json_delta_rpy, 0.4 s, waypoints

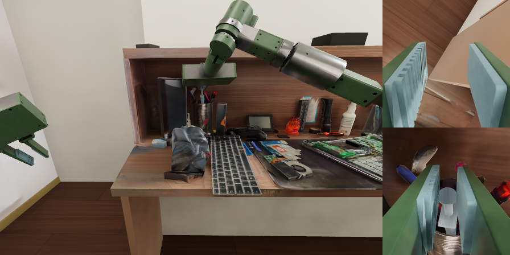R 761 -49 216, 93 7 -36, 8 -100 3, 12. L 494 381 76, 56 -3 -83, 46 -82 34, 27. Camera 124 2 272, 95 -1 -33, -2 -100 -1

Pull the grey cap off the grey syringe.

{"right": {"position": {"x": -71.4, "y": -8.2, "z": 78.7}, "rotation": {"roll": 1.4, "pitch": -16.0, "yaw": -0.2}, "grip": 0.00}, "left": {"grip": 0.30}}
